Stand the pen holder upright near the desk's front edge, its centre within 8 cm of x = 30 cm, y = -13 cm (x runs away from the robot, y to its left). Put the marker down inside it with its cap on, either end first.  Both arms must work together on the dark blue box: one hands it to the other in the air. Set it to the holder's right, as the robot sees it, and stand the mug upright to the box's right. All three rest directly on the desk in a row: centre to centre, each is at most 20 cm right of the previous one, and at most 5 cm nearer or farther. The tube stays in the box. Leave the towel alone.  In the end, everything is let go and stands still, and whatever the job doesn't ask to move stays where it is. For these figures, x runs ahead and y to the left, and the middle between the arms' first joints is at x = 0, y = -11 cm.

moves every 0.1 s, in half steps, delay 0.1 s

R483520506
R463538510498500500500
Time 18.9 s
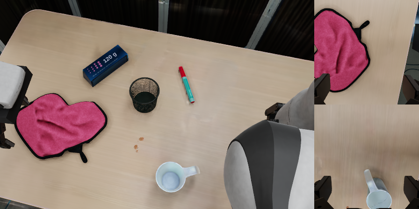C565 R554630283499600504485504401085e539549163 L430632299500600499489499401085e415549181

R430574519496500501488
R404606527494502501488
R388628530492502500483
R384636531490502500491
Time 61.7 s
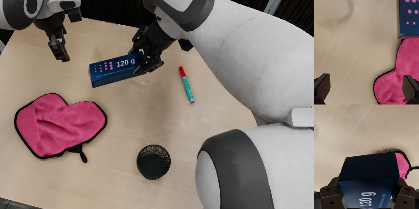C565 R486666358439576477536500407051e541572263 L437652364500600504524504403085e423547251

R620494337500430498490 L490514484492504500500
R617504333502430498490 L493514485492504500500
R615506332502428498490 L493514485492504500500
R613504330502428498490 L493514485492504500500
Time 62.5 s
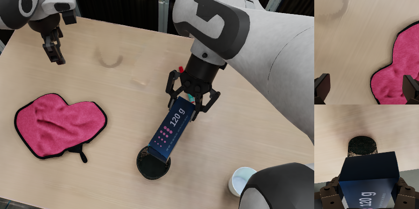C565 R520664317469576443588500453051e547558249 L436654362500600500521500402085e422548251

R587576364502444500490 L497502503
R565618396502458500490 L499500504
R539646434504474499490 L501498504
R522660460504484499490 L501498504
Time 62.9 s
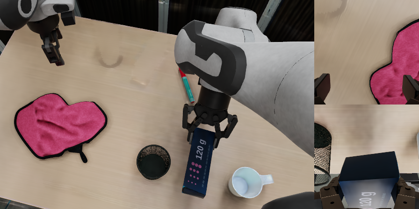C565 R533676298486576436598500478051e547555245 L435654362500600499521499402085e422548252

R512646481502490500490 L501498504
R509630492502492500490
R505600497502494500490
R506574499502494500490
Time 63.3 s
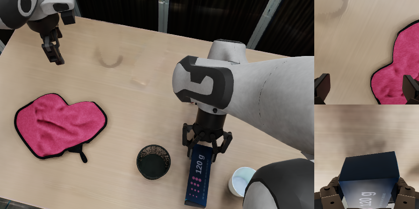C565 R534695295487576436598500480051e549560252 L435654362500600499521499402085e422548252

R505546503502494500490
R505528505504494499490
R506518507504492499490
R506516507504492499490
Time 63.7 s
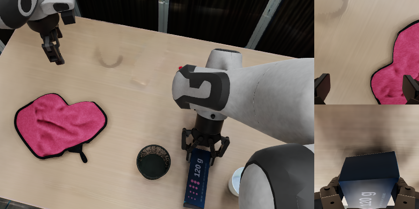C565 R534700295486575436598500479051e549563255 L435654362500600499521499402085e422548252

R505516505504492499534
R505516503504494499534
R505516503504494499534
R504516501502494500527
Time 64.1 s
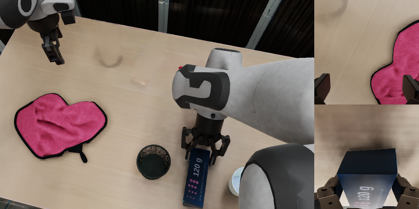C565 R534700295487576436598500480062e549563255 L435654362500600499521499402085e422548252

R504486511502494500519
R504454520502496500510
R504418554516492499500
R503386581528486496500
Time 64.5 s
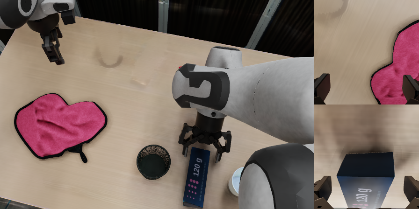C565 R535699298488577438598501482085e549562254 L435654362500600499521499402085e422548252

R499396607548478494489
R493418620564470492489
R488450625574466494485
R487474619579466497493
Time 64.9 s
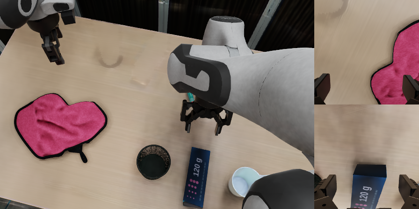C565 R535686317496591459600501493073e547557248 L435654362500600499521499402085e422548252

R489488611578466502487
R493490608579466503493
R496490603575466508488
R495486599572468511494
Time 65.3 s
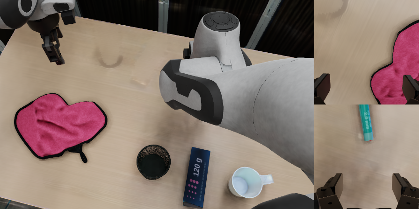C565 R532685340499600500599501512058e545554244 L435654362500600499521499402085e422548252

R500488576557474510493
R502492557543482509500
R502500528524490507500
R500502510511496506500
